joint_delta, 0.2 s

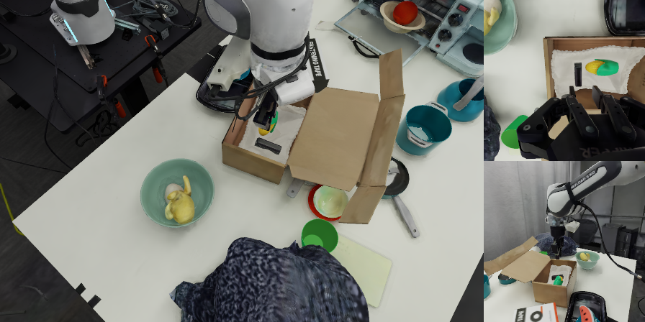R joints 1 35 -4 -84 3 119 -20, 710 -19 170, -1 1 -100, -29 96 1, 34. Camera 925 -379 790, -28 35 -89, 78 63 0

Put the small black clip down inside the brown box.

R504480497486494497505499
